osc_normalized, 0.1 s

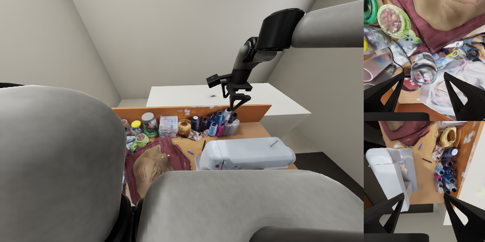R 420 -141 402, 0 0 -100, 100 0 0, 89. L 374 443 173, 0 0 -100, -100 -4 0, 89. Base. Camera 63 62 653, 70 -1 -72, -1 -100 0

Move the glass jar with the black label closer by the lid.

[0.000, 0.000, 0.000, 0.000, 0.000, 0.000, -0.98, 0.000, 0.009, -0.006, 0.000, 0.000, 0.000, -0.98, 0.000, 0.000, 0.000]
